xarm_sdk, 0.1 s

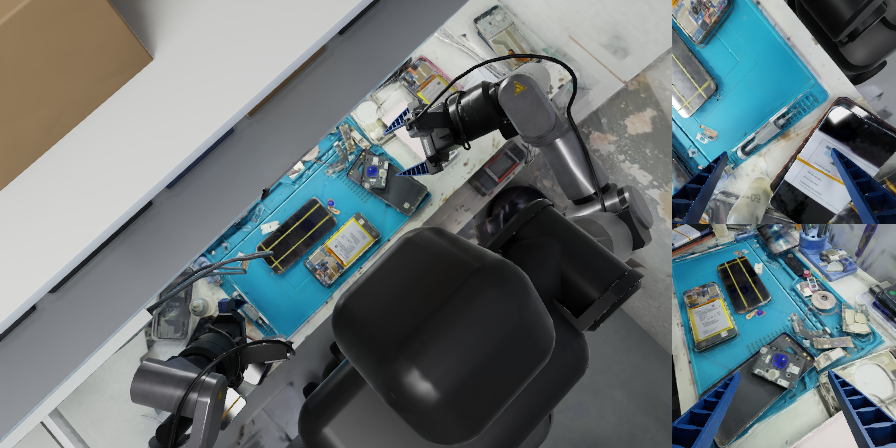R 279 -279 90, 35 66 -67, 88 -47 0, 87. L 233 190 70, 7 -29 -95, -75 62 -24, 101. Camera 152 15 1051, 11 -10 -99, -69 -72 0
right.set_servo_cartesian([279.3, -278.7, 89.7, -179.7, -47.9, 61.7])
right.set_gripper_position(732)
left.set_servo_cartesian([233.4, 190.4, 70.1, -165.7, -9.9, -132.2])
left.set_gripper_position(850)

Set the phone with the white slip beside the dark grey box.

right.set_servo_cartesian([279.2, -278.5, 89.7, -179.7, -47.9, 61.6])
right.set_gripper_position(726)
left.set_servo_cartesian([215.3, 211.9, 58.8, -172.0, -2.6, -143.6])
